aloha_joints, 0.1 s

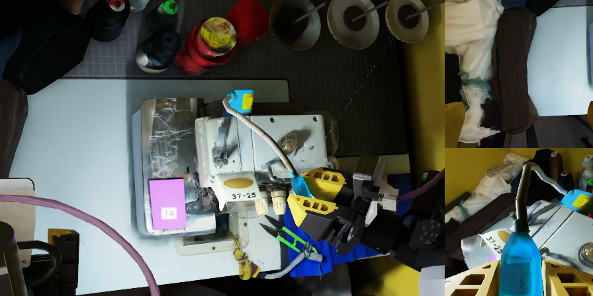R joints -30 93 82 -79 -69 -69, 326 -168 260, 46 81 -36, 74 -58 -34, 27. L joints 13 77 97 -82 6 10, 278 205 301, 46 0 -89, 2 -100 1, 93. Camera 306 215 951, 10 -36 -93, -2 -93 36
[0.226, 1.348, 1.685, -1.436, 0.108, 0.179, 1.00, -0.523, 1.625, 1.432, -1.372, -1.199, -1.196, 0.29]

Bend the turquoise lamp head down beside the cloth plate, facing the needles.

[0.226, 1.348, 1.685, -1.436, 0.108, 0.179, 1.00, -0.442, 1.481, 1.472, -1.302, -0.983, -0.876, 0.18]
